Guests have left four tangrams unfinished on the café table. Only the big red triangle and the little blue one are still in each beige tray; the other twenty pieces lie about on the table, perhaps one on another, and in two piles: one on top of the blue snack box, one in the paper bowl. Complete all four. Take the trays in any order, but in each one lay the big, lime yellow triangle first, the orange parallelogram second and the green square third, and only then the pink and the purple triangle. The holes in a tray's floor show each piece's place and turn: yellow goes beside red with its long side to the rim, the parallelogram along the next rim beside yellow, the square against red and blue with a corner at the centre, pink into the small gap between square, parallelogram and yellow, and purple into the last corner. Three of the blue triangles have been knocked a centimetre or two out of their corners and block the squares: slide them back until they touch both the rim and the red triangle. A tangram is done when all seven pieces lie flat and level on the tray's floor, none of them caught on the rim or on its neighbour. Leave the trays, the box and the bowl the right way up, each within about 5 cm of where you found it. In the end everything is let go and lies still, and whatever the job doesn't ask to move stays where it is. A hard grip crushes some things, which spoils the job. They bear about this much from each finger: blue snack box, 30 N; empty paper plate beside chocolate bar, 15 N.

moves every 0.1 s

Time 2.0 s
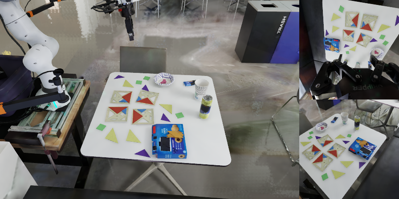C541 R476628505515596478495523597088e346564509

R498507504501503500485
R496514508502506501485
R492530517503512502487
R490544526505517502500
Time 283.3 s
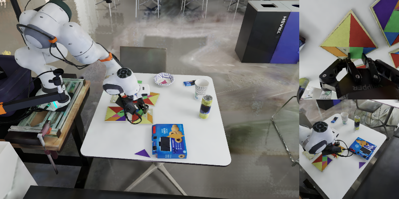C541 R487732484524594523429501571045e396588462

R500500500501500500507
hold
hold
R501500502
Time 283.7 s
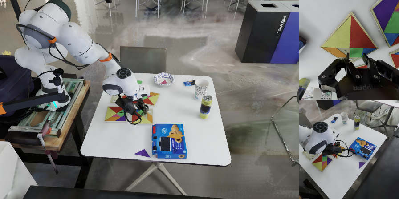C541 R487732483524594523430501571048e396588462

R501500503
R501500503
R501500502
hold
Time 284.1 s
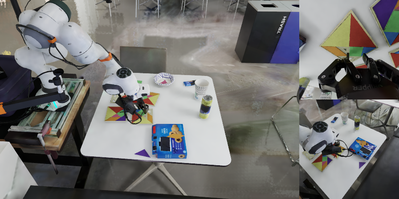C541 R488732484524594523429501571048e396588462

R501495503500498500513
R501490505499497500513
R502485521495489500511
R501483534491482500500
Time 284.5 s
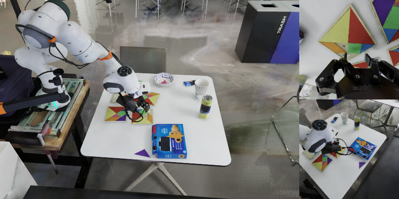C541 R488730488523594524426501567061e396587463

R500485551486473501500
R500487563483467502500
R500490568482464502500
R501492566481463502500
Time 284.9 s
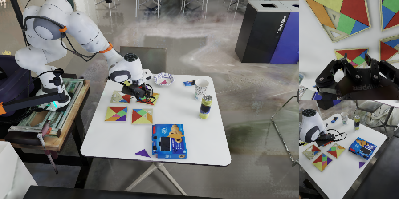C541 R487727509514597518408506538061e401584474

R504493563482463503500
R507494561484462503500
R510499561486462504500
R511505562487462505500e529515535
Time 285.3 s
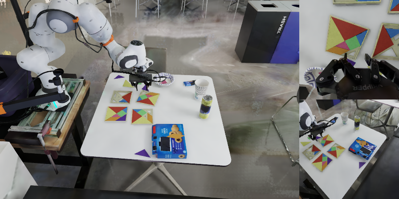C541 R486726529505600506400505499061e406583486

R512517554490468505500e534523528
R513529546493474504500
R512533526497484503500
R512533511499491502500
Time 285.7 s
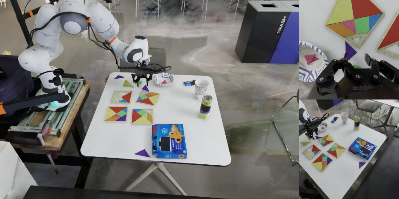C541 R486730543501600499403501474061e413588493

R512524502500495502500
R511515499500496501500
R511508501500496500500
R509504503500497499500
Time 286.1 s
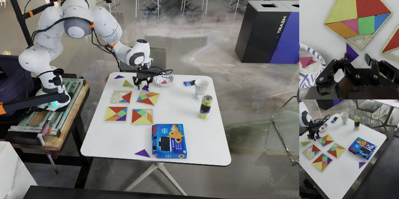C541 R487735542500600500404500472061e416591492

R508503503
R507503503
R506503503
R504503502
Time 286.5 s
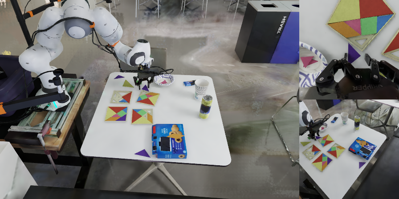C541 R488735543500600500405500470061e417592493

R502502502
hold
hold
hold
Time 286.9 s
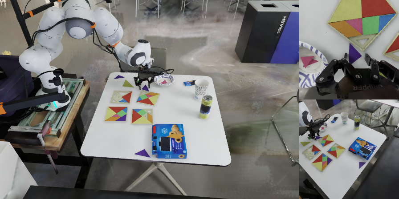C541 R489735543500600500405500470061e417592493

hold
R500499500500500500478
R500499500500500500478
R500499500500500500480
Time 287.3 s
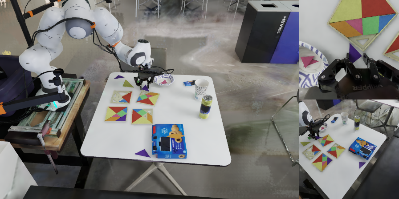C541 R489735543500600499405500470045e417592493

R499500500500500500490
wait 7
R499494500
R500487500
R499474497499513503500
R497461493498525504500
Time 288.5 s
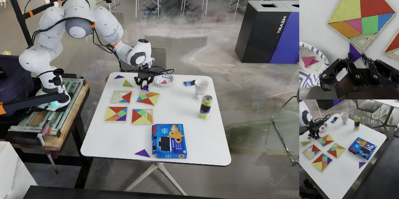C541 R489734543499600500403499475041e417591493

R496460487494542506500
R495465482491552507500
R493475481489559507500
R493484482487561507500
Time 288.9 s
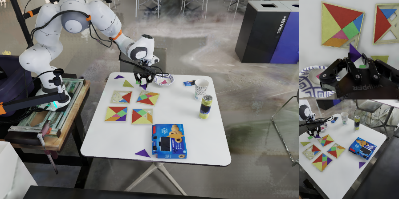C541 R487727538490599496404492525041e413587496

R493490482485563506500
R494492483484563505500
R495499485484556504500
R496505487485550503500
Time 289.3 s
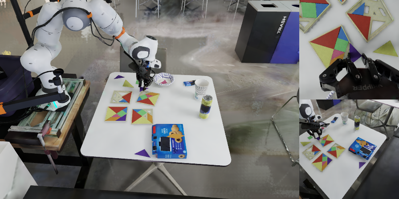C541 R485727533481598490435495576041e414587500

R497509492489534502500
R499513497494521502500
R500509501497510502500
R502504502499505502500
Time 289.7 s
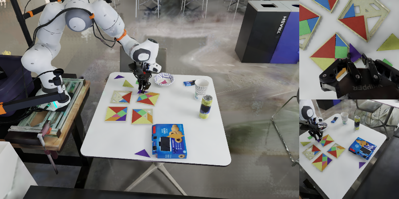C541 R483731531478597488452500588041e416589501

R503499502499503501500
R504497502499503501500
R503496502499503501500
R503496502499503501500
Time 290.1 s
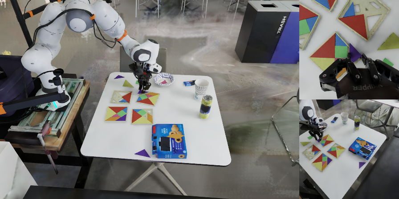C541 R484731531478597488453500588041e416590501

R501497502
R500498502
hold
hold
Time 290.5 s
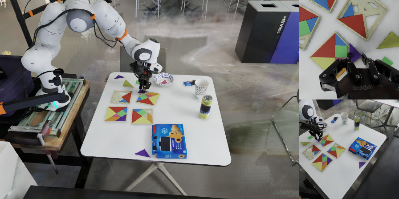C541 R484731532477597488454500589041e416590502

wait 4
R500500499
R500501499
R501502499
R502502499
R505502499
R507502499
R509502499
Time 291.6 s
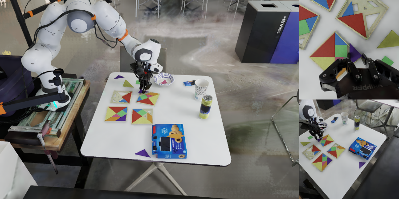C541 R485731532477597488455500589041e417591502

R509502499
R509502499
R508502500
R506502499
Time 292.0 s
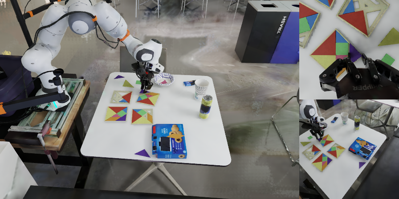C541 R487731532476597489455500590041e418592501

R504502499
R502501499
R502501499
R502501499
R502501498
